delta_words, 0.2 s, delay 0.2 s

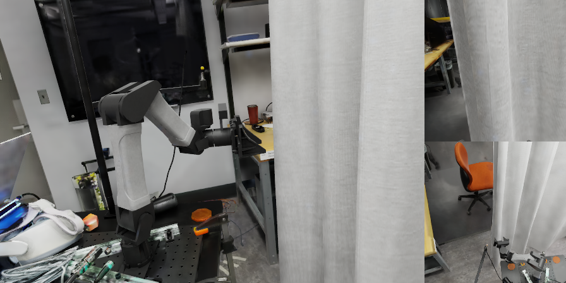R 117 274 823, 100 4 -1, -2 9 -100, 73. Camera 454, -4 28 96, 99 13 0

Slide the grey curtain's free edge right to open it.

R left 2 down 27 away 11 tipnear 7 cw 3 tipright 1 open 1
